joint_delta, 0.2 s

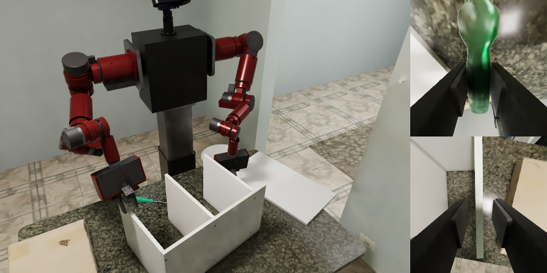R joints 163 -77 62 56 -146 102 5, 546 -387 284, 33 7 -94, 21 -98 0, 30. L joints -118 -118 142 -53 -12 96 -47, 372 105 68, -14 1 -99, -16 -99 1, 23. Camera 1285 -494 1039, -73 38 -56, 46 89 0

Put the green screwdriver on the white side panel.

R500500500500500500500501 L515526497444501527496477
